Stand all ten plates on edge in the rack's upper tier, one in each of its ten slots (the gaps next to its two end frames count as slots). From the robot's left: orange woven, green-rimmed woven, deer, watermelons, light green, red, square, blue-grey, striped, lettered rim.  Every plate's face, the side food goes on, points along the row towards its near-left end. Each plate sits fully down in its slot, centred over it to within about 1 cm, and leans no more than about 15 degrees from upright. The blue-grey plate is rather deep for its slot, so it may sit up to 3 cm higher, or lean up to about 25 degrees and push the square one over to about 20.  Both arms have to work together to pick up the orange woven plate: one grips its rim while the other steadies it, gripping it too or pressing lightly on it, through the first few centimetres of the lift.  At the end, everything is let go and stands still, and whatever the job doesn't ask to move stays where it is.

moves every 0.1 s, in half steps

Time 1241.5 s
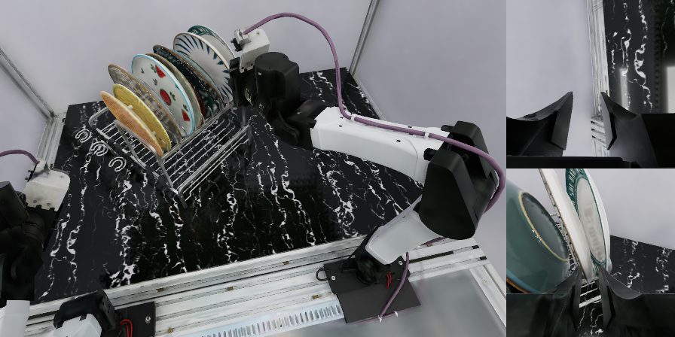C555 R487603389452508587587496548019 L381630307444554562574567508036

R496480501521500496500
R494488499518498493500
R491496496514498491500
R487502495511496488500
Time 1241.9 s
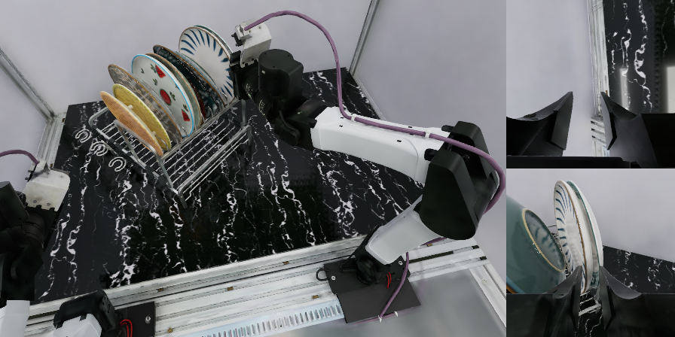C555 R488599390454501589588492546019 L381630307444554562574567508036

R485502495509496487500
R482500496509496486500
R482498496507496487500
R480492498507496485500
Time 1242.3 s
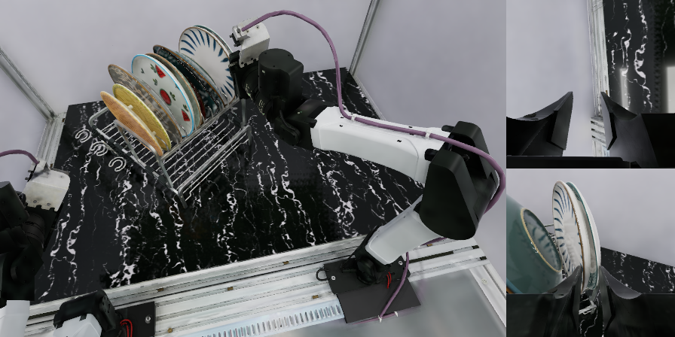C555 R489598390454501589588488546019 L381630307444554562574567508036

R480488500507496485500
R479492502507496485500
R479498504505496485500
R478504506504496482500
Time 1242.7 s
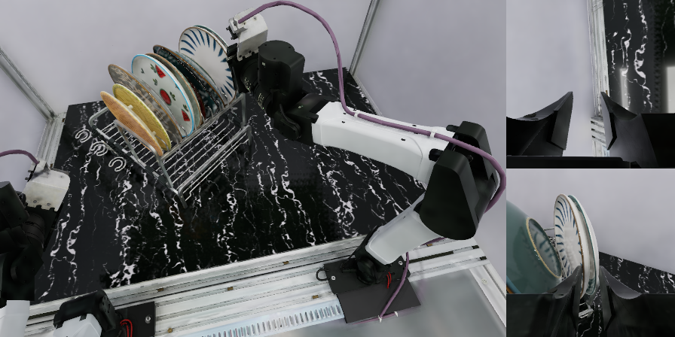C555 R488593391454498589588484546019 L381630307444554562574567508036

R476510505501496484500
R474518507500494482500
R470530506496492479500
R470538508495492476500
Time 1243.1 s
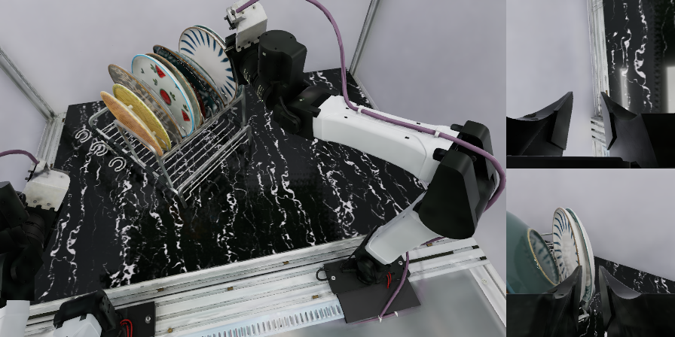C555 R488588391454497589588482545019 L381630307444554562574567508036

R466536507495490476500
R466536507494488478500
R466536507494488480500
R468538508494488480500
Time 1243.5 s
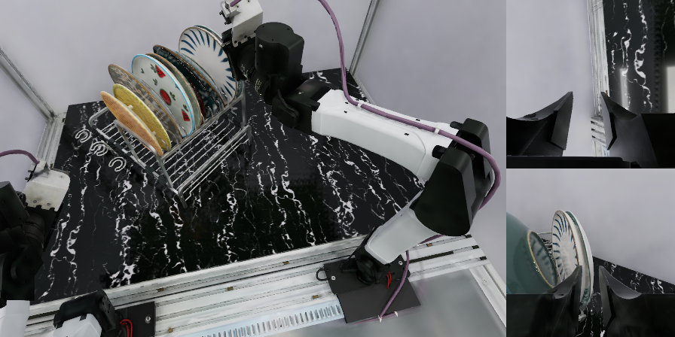C555 R487586392453498589587478545019 L381630307444554562574567508036

R470538508494488480500
R470542508493488482500
R470544506493488484500
R471546502493490486500
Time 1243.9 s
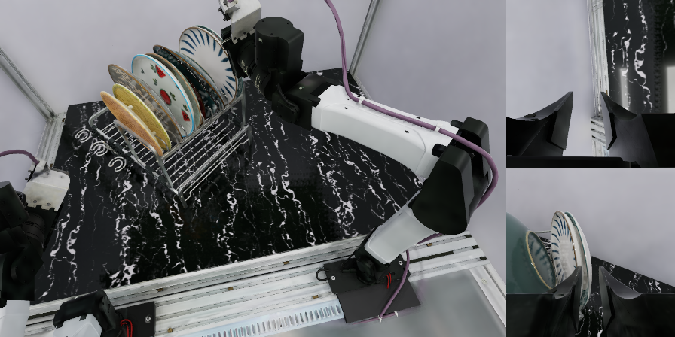C555 R487586393453500588586477546019 L381630307444554562574567508036

R469546502495490487500
R469544502495490487500
R469542502494490489500
R469542502494490489500
R469540502494490489500
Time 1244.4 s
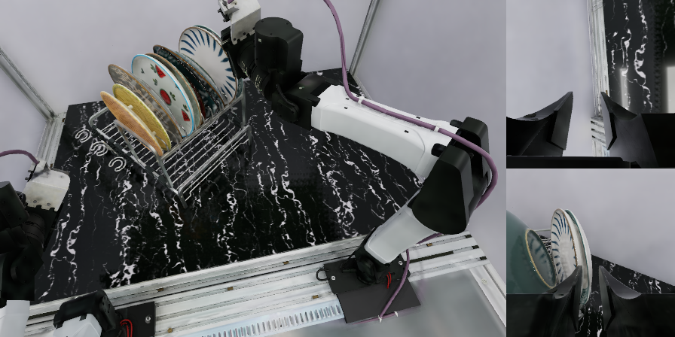C555 R487587393453501588586476546019 L381630307444554562574567508036

R469540500496490489500
R469540502496490489500
R471540500496490489500
R471540500496490489500
R469540500496490489500
R469540500496490489500
R471540500496490489500
R469540500496490489500
R469540500496490489500
R469540500496490489500
R471540500496490489500
R471540500496490489500
R473538501496492489500
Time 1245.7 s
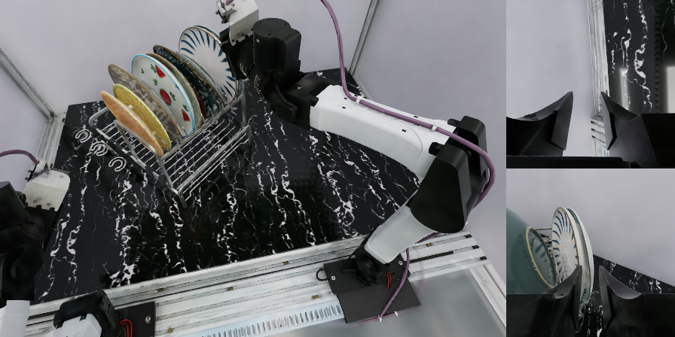C555 R487588393452502588585475547019 L381630307444554562574567508036

R476532499496492491500
R478530500495492493500
R478530500495492493500
R478528498495494493500
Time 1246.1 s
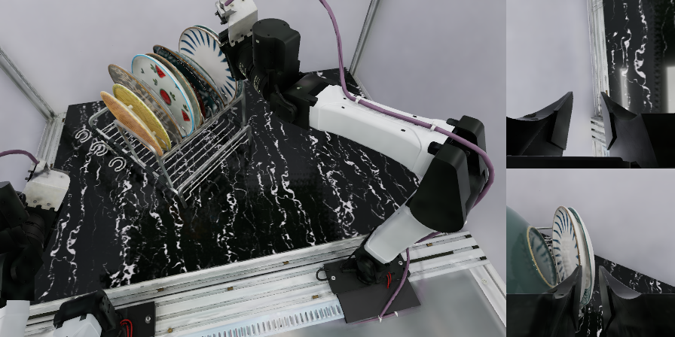C555 R486588393451502587584475548019 L381630307444554562574567508036

R480528500497494493500
R480528500497494493500
R502504490499498496500
R522480480500500500500
R535470458499494504518
R544458435499490506518
